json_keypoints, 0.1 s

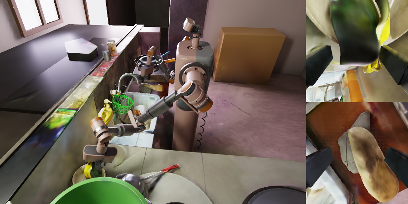R 390 -435 232, 20 -12 -97, -54 -84 0, 77. L 462 563 266, 37 -24 -90, 91 29 30, 70. Camera 92 1125 1059, 12 -82 -56, -99 -14 0
{"right": {"points": [366.2, -420.1, 348.3, 416.3, -394.0, 231.8, 363.9, -475.8, 231.4]}, "left": {"points": [417.9, 591.2, 374.2, 503.4, 575.9, 279.8, 421.1, 550.1, 252.7]}}

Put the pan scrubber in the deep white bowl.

{"right": {"points": [366.3, -420.1, 348.2, 416.5, -393.6, 231.7, 363.6, -476.1, 231.3]}, "left": {"points": [413.2, 594.1, 387.6, 499.0, 579.0, 293.6, 417.2, 553.4, 266.1]}}
